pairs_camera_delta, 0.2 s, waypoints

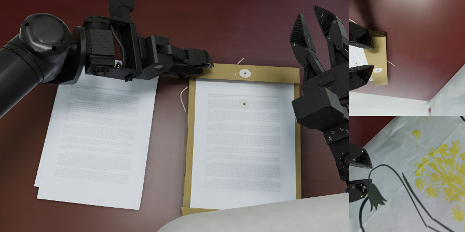R 216 -160 675, -15 -90 42, 72 -39 -57, 20. L 61 -101 877, 76 5 65, 63 -29 -72, 29. Camera 875, 0 -25 -97

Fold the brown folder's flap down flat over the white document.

R: position x=+0 y=+0 z=+0 rotation rx=+0.0 ry=+0.1 rz=+0.0 grip=+1 | L: position x=+0 y=+6 z=+4 rotation rx=+0.1 ry=-0.2 rz=-0.1 grip=+1
